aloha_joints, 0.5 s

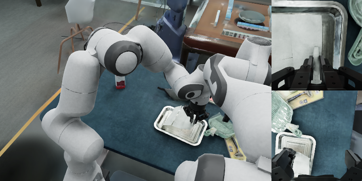R joints 1 -41 0 -153 0 112 44, 332 -243 323, 1 1 -100, -100 -3 -1, 85. L joints -16 24 -26 -121 13 143 -88, 429 -135 97, -3 -3 -100, -13 -99 3, 9. Camera -332 -123 1012, 66 26 -71, 37 -93 0
[-0.281, 0.423, -0.445, -2.118, 0.231, 2.487, -1.531, 0.10, 0.018, -0.712, -0.005, -2.666, 0.008, 1.959, 0.767, 1.00]

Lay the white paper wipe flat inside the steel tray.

[-0.381, 0.534, -0.372, -2.043, 0.325, 2.524, -1.627, 0.01, 0.018, -0.712, -0.005, -2.666, 0.008, 1.959, 0.767, 1.00]
